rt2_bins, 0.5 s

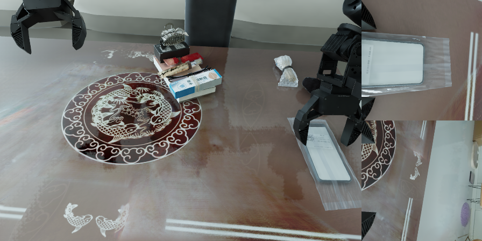R 472 -337 191, 78 23 -58, 28 -96 0, 94. L 518 293 10, 46 4 -89, 10 -99 0, 94. Camera 893 -14 493, -66 -7 -75, -11 99 1

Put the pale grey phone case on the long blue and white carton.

0 128 128 128 128 128 128 0 130 128 124 128 128 127 38
